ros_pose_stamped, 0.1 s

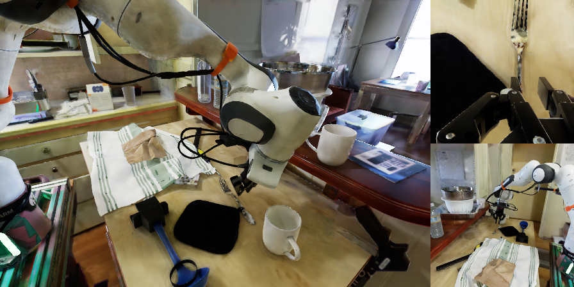R 593 -181 72, -1 42 -91, 100 2 0, 28. Camera 291 -580 483, 40 79 -47, 90 -44 3
pose: {position: {x: 0.5929, y: -0.1809, z: 0.0719}, orientation: {x: -0.683, y: -0.698, z: -0.149, w: 0.155}}
gripper: {position: 0.0278}

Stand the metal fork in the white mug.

pose: {position: {x: 0.5893, y: -0.1837, z: 0.0678}, orientation: {x: -0.690, y: -0.694, z: -0.147, w: 0.145}}
gripper: {position: 0.0273}
